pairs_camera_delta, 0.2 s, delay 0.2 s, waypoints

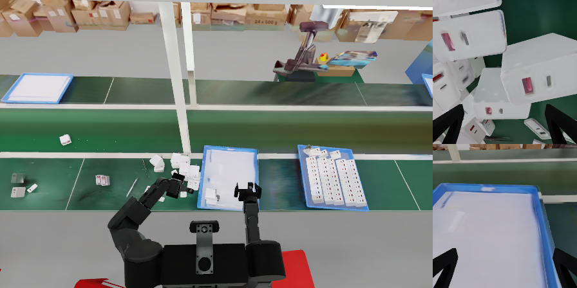R 168 231 1331, -3 -59 81, 100 1 5, 99. L -229 239 1371, -5 13 99, -31 94 -14, 85. Camera 1338, 2 -57 -82

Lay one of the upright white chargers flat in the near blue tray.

R: position x=-2 y=-1 z=+0 | L: position x=+2 y=+3 z=+8 rotation rx=-0.1 ry=+0.3 rz=-0.1 grip=+1
